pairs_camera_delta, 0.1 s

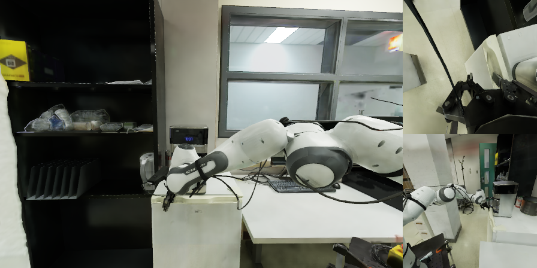R -161 353 792, -29 89 36, 28 -29 92, 60. Camera 443, 1 -99 -14

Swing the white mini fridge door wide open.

position x=-3 y=+6 z=-3 rotation rx=+0.8 ry=-2.2 rz=+0.5 grip=-1
